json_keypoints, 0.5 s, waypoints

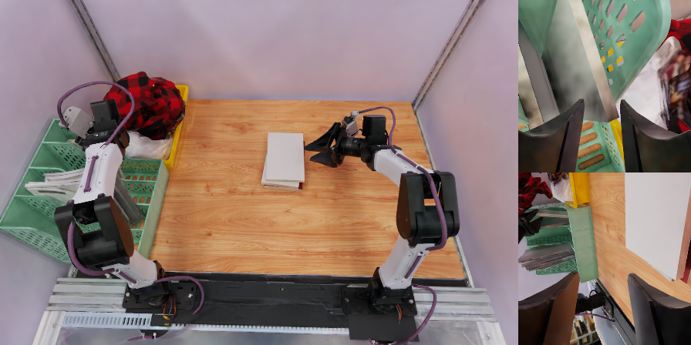R 405 -129 152, 40 83 -38, -8 -38 -92, 49. L 384 496 198, 43 72 -55, 90 -35 24, 31. Camera -168 13 939, 53 2 -85, 3 -100 -1
{"right": {"points": [356.7, -228.6, 197.5, 408.0, -115.7, 183.3, 402.4, -142.0, 120.1]}, "left": {"points": [332.9, 409.1, 263.8, 407.2, 486.6, 204.3, 361.0, 504.6, 192.0]}}

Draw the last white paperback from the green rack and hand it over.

{"right": {"points": [357.2, -228.9, 197.3, 408.2, -115.7, 183.4, 402.2, -141.9, 119.9]}, "left": {"points": [330.0, 406.5, 263.5, 399.6, 487.2, 202.6, 352.2, 504.0, 192.4]}}
